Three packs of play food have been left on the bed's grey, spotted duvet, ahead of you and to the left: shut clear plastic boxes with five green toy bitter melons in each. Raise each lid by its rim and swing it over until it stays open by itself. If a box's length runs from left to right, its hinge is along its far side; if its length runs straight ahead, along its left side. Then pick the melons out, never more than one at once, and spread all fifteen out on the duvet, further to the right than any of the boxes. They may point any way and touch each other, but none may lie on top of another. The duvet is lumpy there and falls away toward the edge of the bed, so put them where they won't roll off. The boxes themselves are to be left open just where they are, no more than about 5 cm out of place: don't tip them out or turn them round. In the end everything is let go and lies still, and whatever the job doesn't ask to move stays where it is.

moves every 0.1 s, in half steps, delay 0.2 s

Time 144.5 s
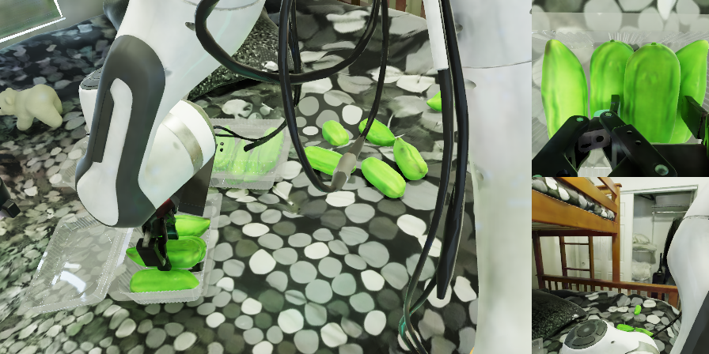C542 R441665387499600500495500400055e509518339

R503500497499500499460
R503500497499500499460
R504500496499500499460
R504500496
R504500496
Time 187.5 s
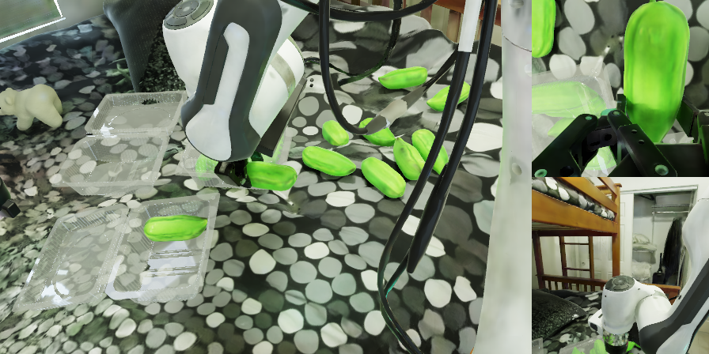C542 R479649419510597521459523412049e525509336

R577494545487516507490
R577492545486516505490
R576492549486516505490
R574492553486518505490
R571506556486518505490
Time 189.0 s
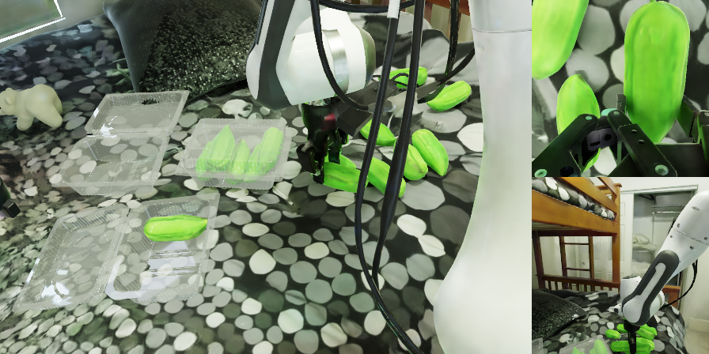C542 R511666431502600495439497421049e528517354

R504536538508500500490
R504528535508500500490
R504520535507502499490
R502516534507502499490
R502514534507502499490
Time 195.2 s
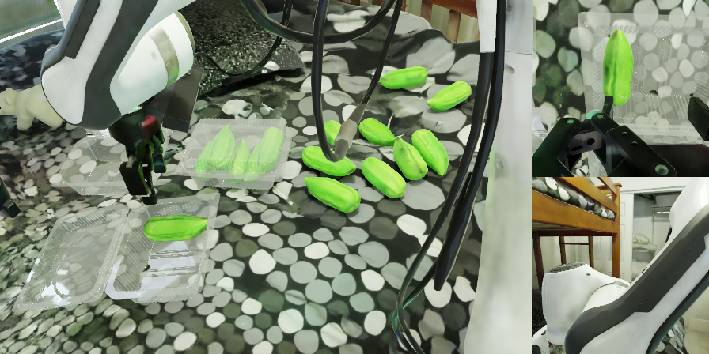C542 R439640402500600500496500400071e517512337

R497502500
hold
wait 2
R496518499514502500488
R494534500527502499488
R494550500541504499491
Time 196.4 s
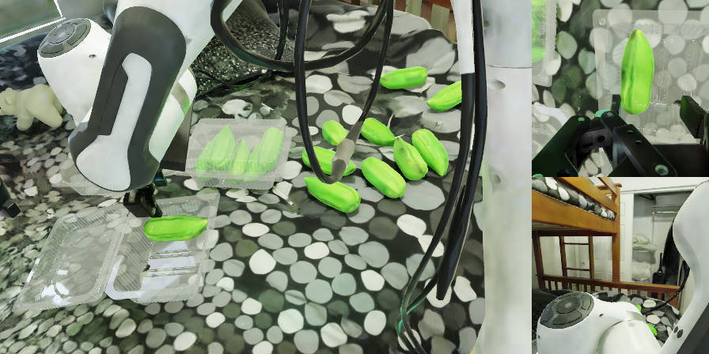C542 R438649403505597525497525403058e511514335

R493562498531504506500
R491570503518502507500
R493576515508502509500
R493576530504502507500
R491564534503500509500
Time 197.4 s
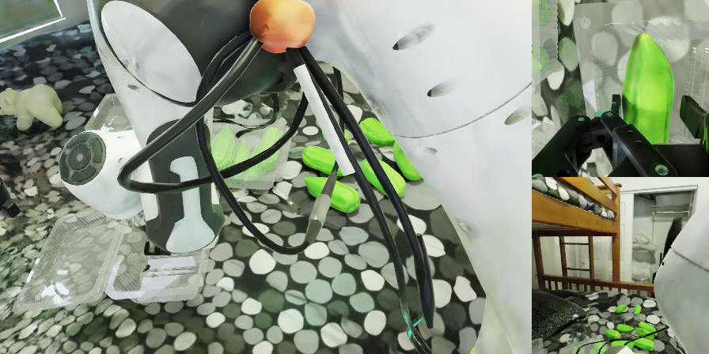C542 R439672409507589546495546412058e493528333

R489500497500500508500
R490498496500500508500
R493498496500500508500
R493500496500500508500
R496500496500500506500
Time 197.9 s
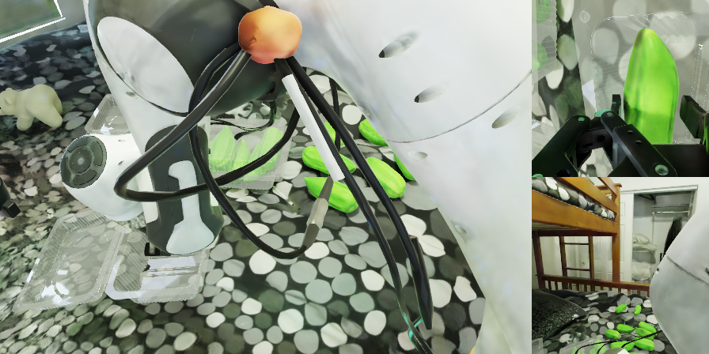C542 R438673410506588546495547412058e492530334

R500500494
R503500494
R503500494
R504500496500500500460
R504498496500500500460
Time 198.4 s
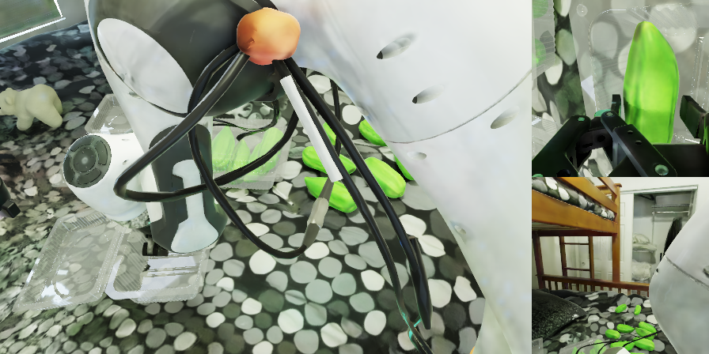C542 R437673410503588546493547412058e492530334

R501498496500500500460
R501498496500500500460
R500498497500500500460
R501498499500500500460
hold
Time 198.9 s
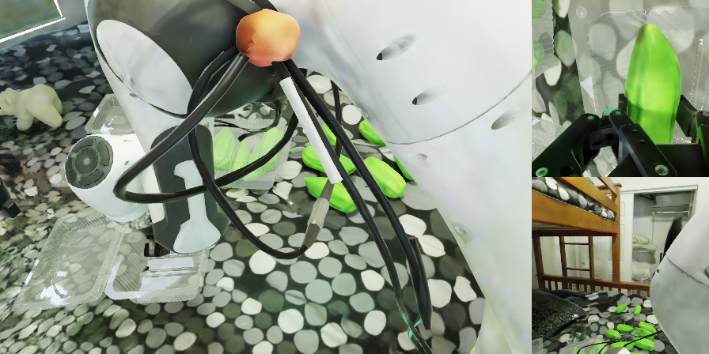C542 R437673409503589546493547412047e492530334

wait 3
R503492500
R504488499
R504474499
R501462499
R501418499
R503380500
R508348500
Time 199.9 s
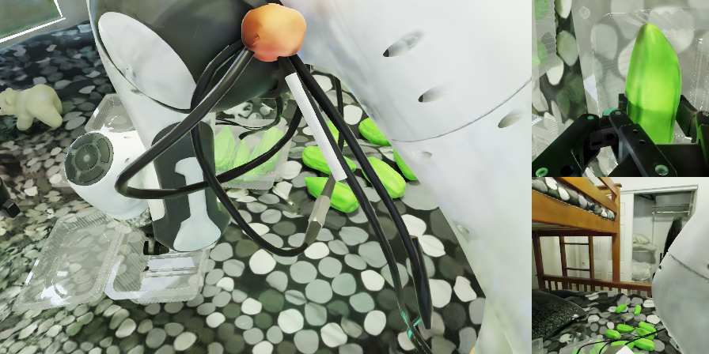C542 R437671409502589546492546412047e494527333

R511332495497500494490
R516328487496500493490
R519332485494498494490
R519382485494498494490
R520434486494498494490
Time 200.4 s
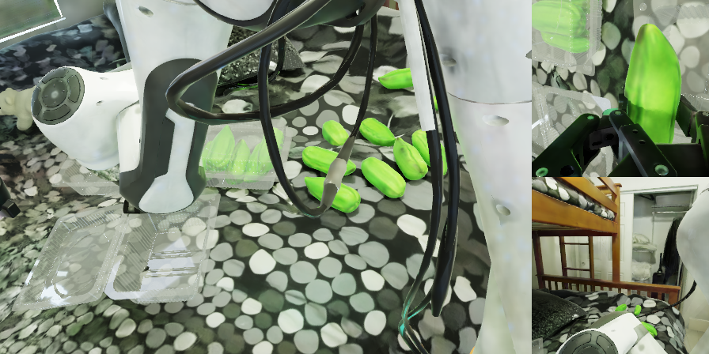C542 R435645411501587549492549413047e507515330

R520478486493500493490
R516500490493500493490
R510504493493500493490
R507500496494500494490
R503496500
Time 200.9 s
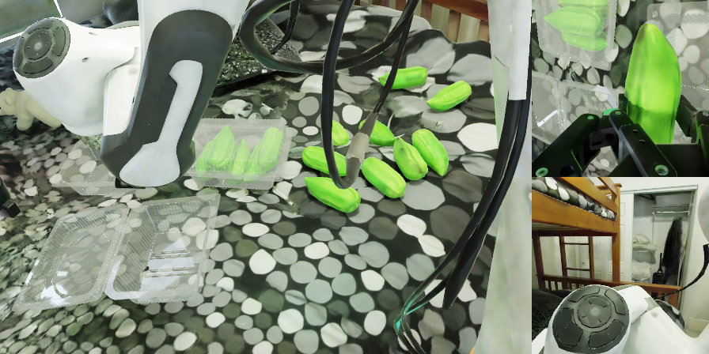C542 R437633410501588548492548413047e516509327

R500494503
R499492504
R496492504
R497496503
hold
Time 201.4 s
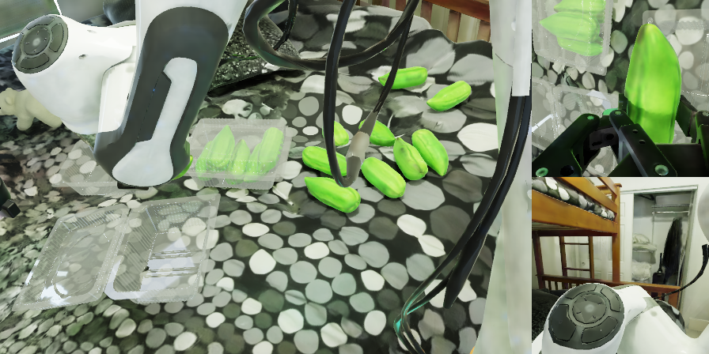C542 R438634409503589546493546412047e517509327

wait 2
R504502507e497502503
R518506524499506499490e498504510
R542512552497516500490e498506521
R568518584494526500490e498512535
R596526613491534503490e499516551
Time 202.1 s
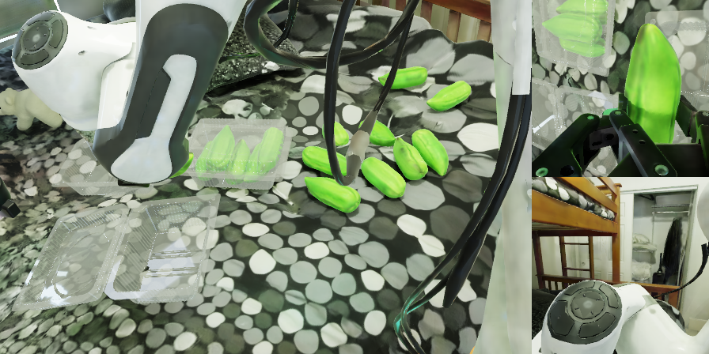C542 R440633411504589546491546412047e517509328

R621536633489542503490e500522564
R648544646487548504490e505528576
R669550651486554505490e511532586
R692556651483560508490e523536595
R710560644483564511490e535538600
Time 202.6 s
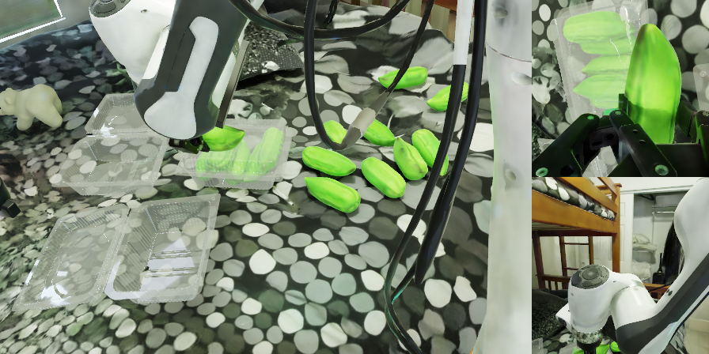C542 R463637432514592537468539414047e520511337

R727562633483566514490e551542601
R739564619486568517490e564542600
R746564601486568520490e576544593
R748562583487568521490e586544586
R744560564490566524490e596544576
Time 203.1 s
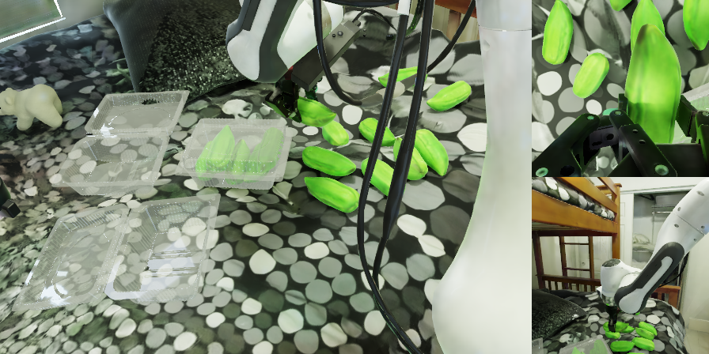C542 R509645457518597519431526433047e531516353

R734558549493562524490e599544565
R719554533494558523490e600542554
R698550520495554521490e596540544
R670544511497548520490e587538532
R640538506498540518490e575534525
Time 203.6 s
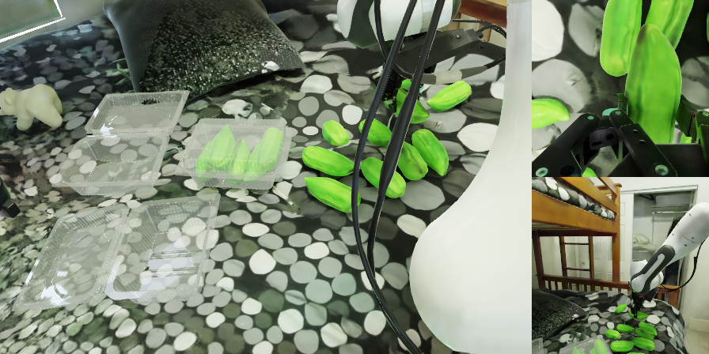C542 R558653466508599507406510467047e549521364

R605532504500530514490e558528519
R566526505500520508490e539524515
R531522506500512506490e521518513
R507518507500506503490
R498516507
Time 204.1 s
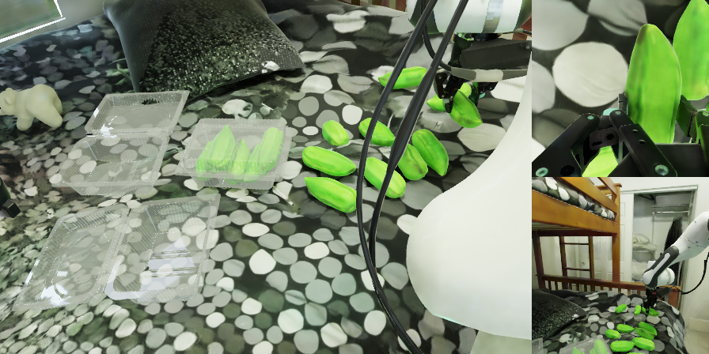C542 R583657466500600506401501488047e562525367

R500516506
R504516504
R506516503
R506514503
R506512503
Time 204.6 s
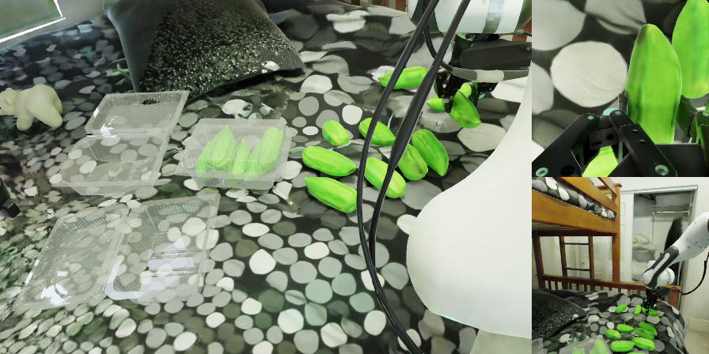C542 R582658466499600506401499489047e563526367

R506506503
R506502503
R504498501
hold
hold
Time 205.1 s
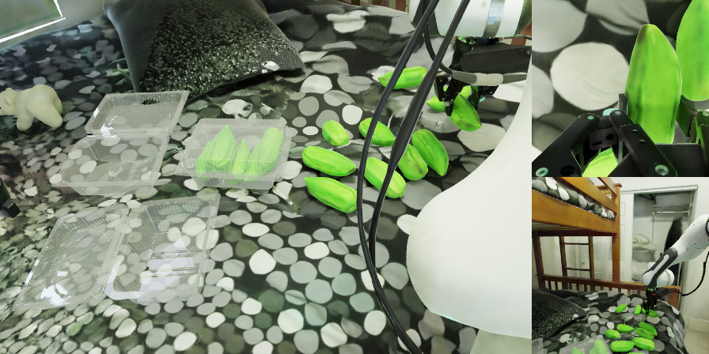C542 R583660466499600505401499490047e563527368

hold
hold
hold
hold
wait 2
R499514499
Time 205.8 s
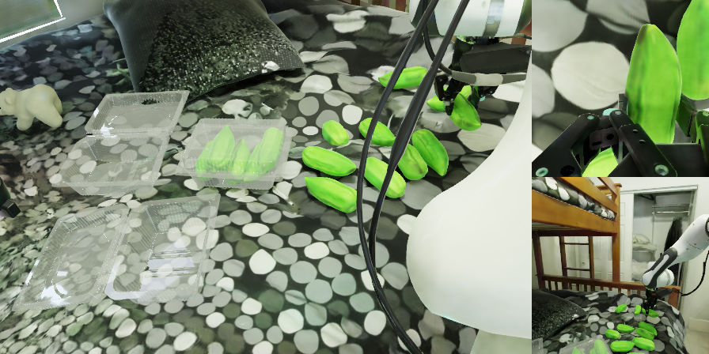C542 R583660467499600506400499490047e563527368

R499530499
R499548499
R500562500
R501562501
R501556504
R501542507
R501530510
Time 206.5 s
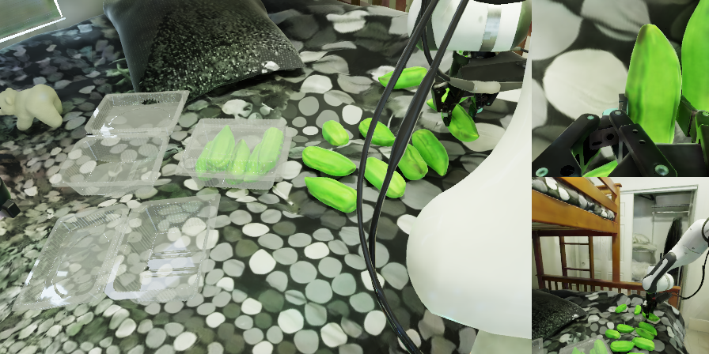C542 R583667466499600505400499490047e564530371

R501518510
R503514511
R503514511
R503514511
R503514511501500499514
R503514511501500499511
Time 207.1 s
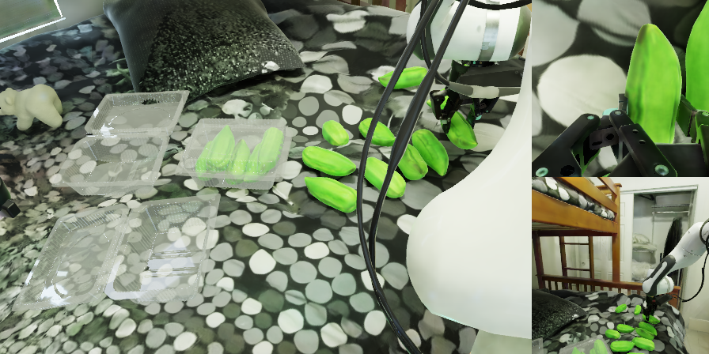C542 R583670465499600505400499491047e564532372

R503514511501500499511
R501512510501500499505
R501506504
hold
R503492497
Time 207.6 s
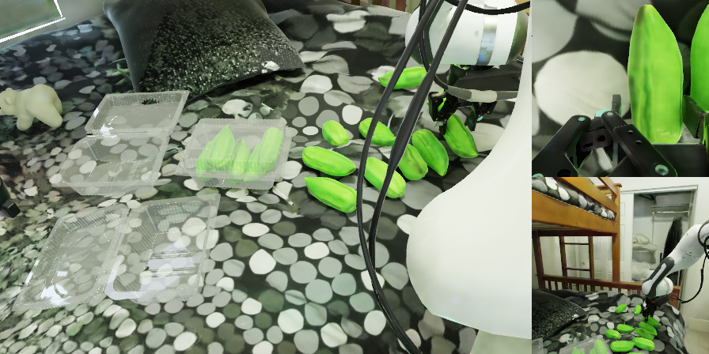C542 R583672466499600505400500491058e564533373

R503492497
R501494496
R500494494
R500494494
R500454494
R500414494
R499378490499500501513
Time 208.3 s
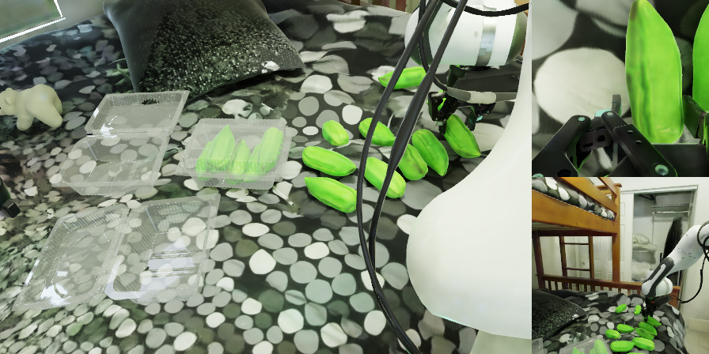C542 R583672467499600506400500491058e564533373

R495360483496500501513
R492394477496500501511
R492438472494500503500
R491480467493498501500
R492504469493498501500
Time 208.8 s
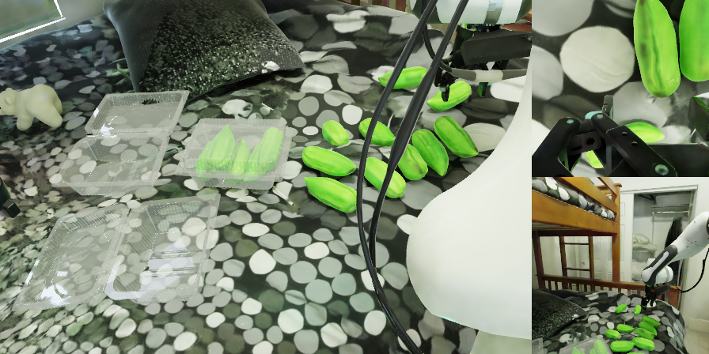C542 R584653470500600509400501491071e563526367

R492510474493498501500
R493506479
R495500483
R496496490
R497494494
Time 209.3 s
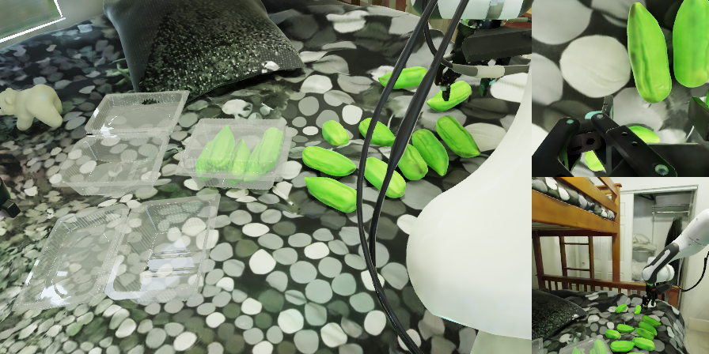C542 R584652467500600506400500491071e562524366

R497494497
R496496499
hold
hold
hold
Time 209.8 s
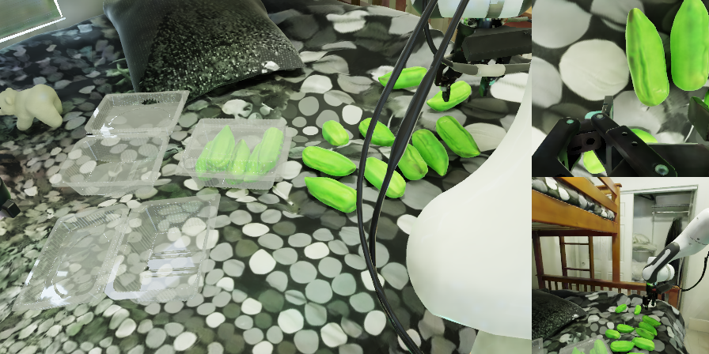C542 R583652466500600505400500490071e562523365

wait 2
R500500503e500500500
R491500503501502499500e497500500
R476500504e492498500
R457502505501506496500e483498500
R441500505502508493500e475496500
R424500507502512490500e466494500
R409500507503512489500e459494498
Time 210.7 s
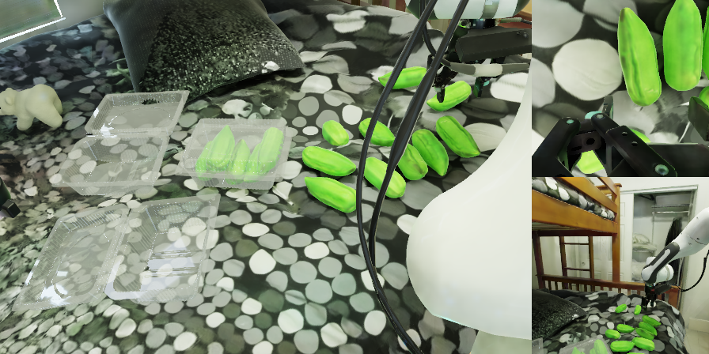C542 R580652466500600505400501491071e561523365

R397500506506514489500e453492498
R387500504509514489500e449490494
R378498501510516487500e446490491
R370498498513516487500e445488489
R363498494517516489500e442488486
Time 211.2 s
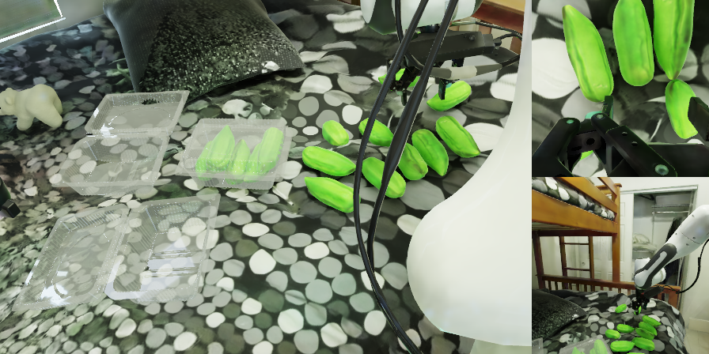C542 R561652467508600504400508497071e553522365

R356498489519516490500e442488484
R352498482520516492500e441488479
R349496477523516495500e441488477
R348496470524516496500e444486474
R346496462525514498500e444486471
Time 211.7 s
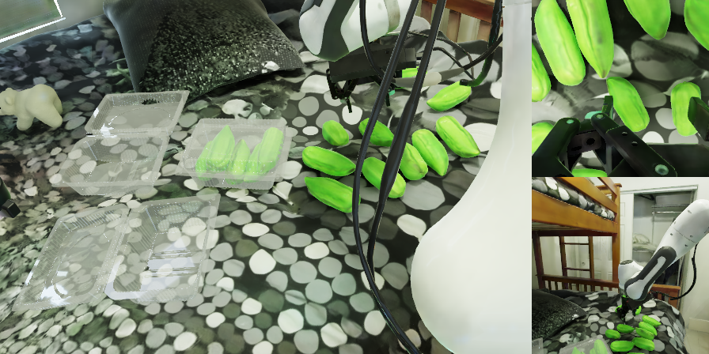C542 R533652464516598511401516506071e543520362

R348496455527514502500e447486468
R348496450525512506500e448486467
R352496443525512509500e452488465
R359494439524512510500e455488465
R367494434522510512500e460488464
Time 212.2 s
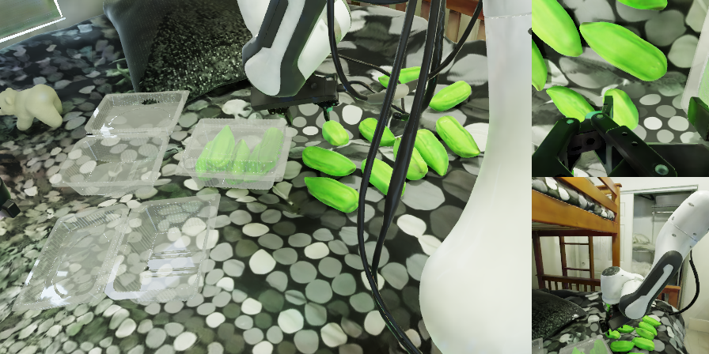C542 R503651455520595523403517515071e532518358

R374494433521508513500e462488464
R384496432520508514500e467490466
R393496433518508516500e469490468
R403498435515506516500e474492470
R415498441513504516500e478492471
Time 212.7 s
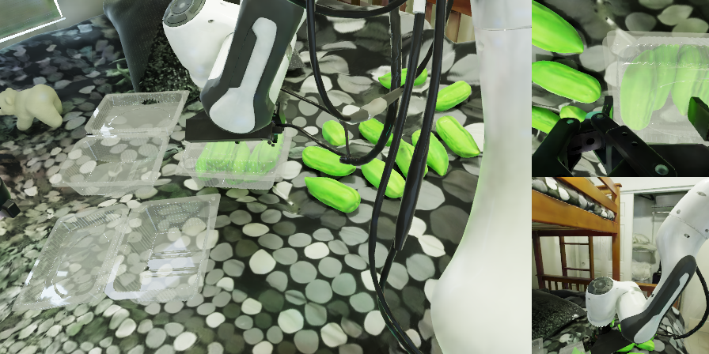C542 R477651442517592534403510522071e525517352

R427498448510504516500e482494476
R441498457508504514500e485494479
R455498465507504513500e489496483
R469498477505502511500e493496487
R480500488503502509500e496498493
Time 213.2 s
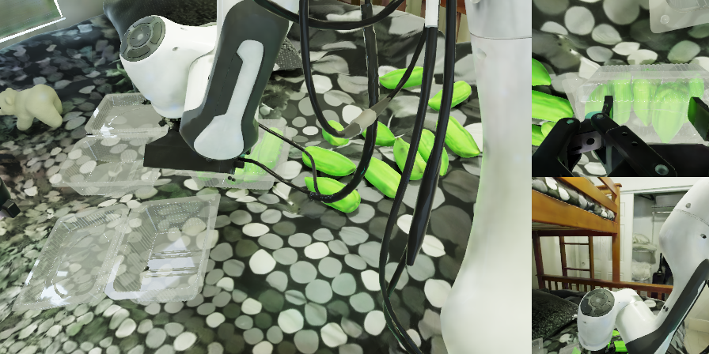C542 R463651431512591540403502524071e521515347

R489500497501500507500
R492500500501500507500
R492500500501500507500
R492500500501500507500
R493500498
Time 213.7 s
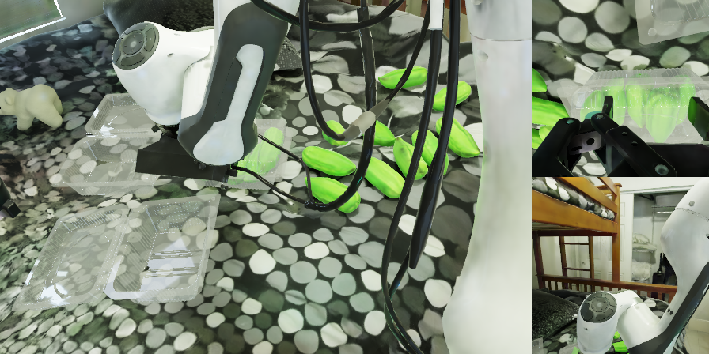C542 R461650429511590542403500525071e520515346

R494500500
R496500499
hold
hold
hold
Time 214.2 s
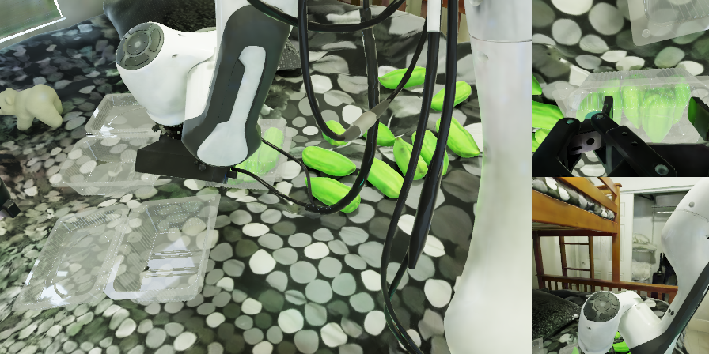C542 R460650429508590542403497525071e520515346

hold
R520516500504500499460
R540534501507500499460
R554550498510500499460
R558558497508500500460
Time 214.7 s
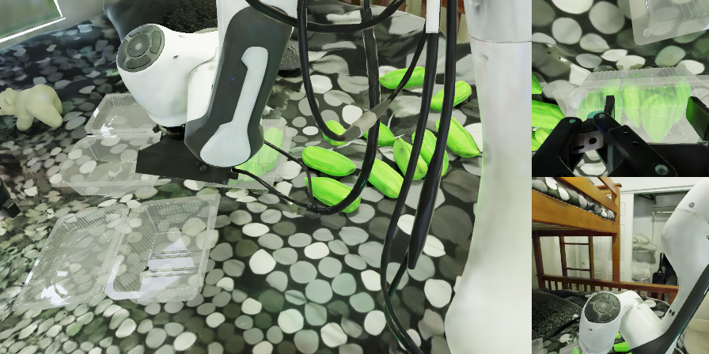C542 R461651429508590543403497525063e520515346

R540548498506500500460
R523550500503500500461
R510548504501500499470
R503550506501500499480
R500548508500500500489
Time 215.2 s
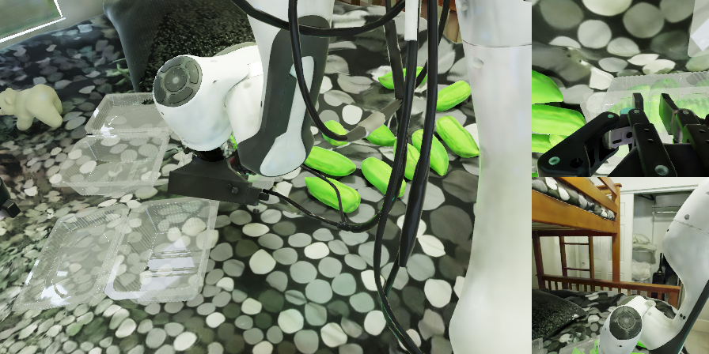C542 R471658428508587548403496524016e519516347

R497538511
R493532515
R488530520
R486530520
R486532520
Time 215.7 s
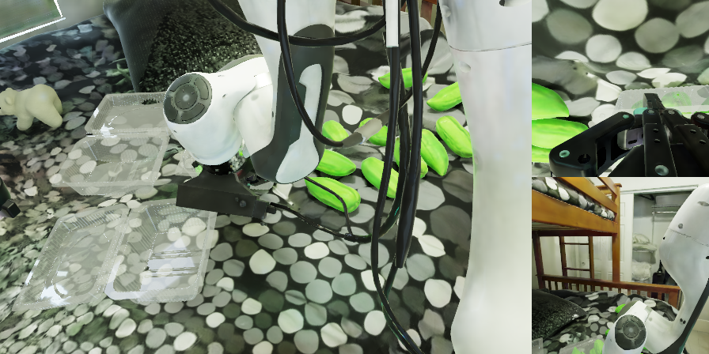C542 R473664427509588548403496525001e517518349

R486532520
R486532520
R486526520
R486522520
R487518518
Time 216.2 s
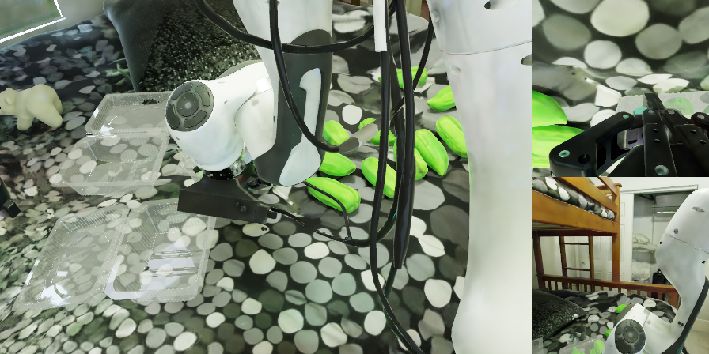C542 R473667427509588548403496525001e516520350

R487514518
R487514518
R488514517
R488514514
R493512510
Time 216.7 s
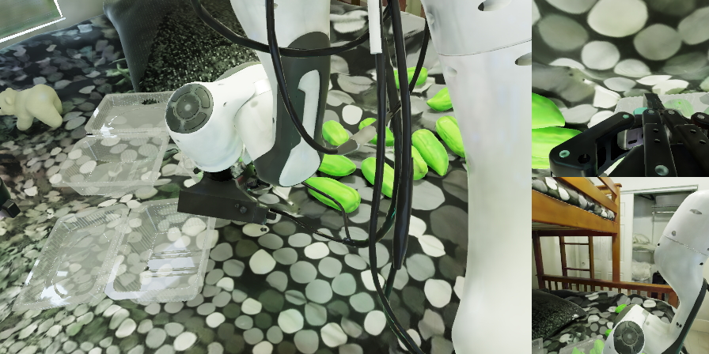C542 R472668428509587548403496525001e515521351

R494506506
hold
hold
R501496499
R503496497
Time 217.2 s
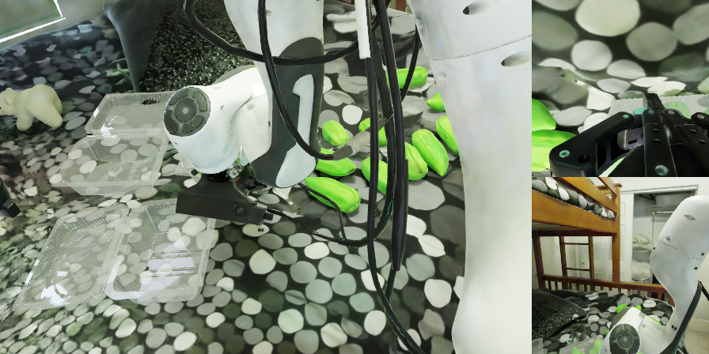C542 R471670430508587548403496524001e513523352

R503496497
R503496497
R503496497
R503496497
R503496497
R503496497
R504496501509502497500
R507498507516502496500
R508498511514502495500
R507498516510504493500
R508500517506504494500
R507498521506502494500
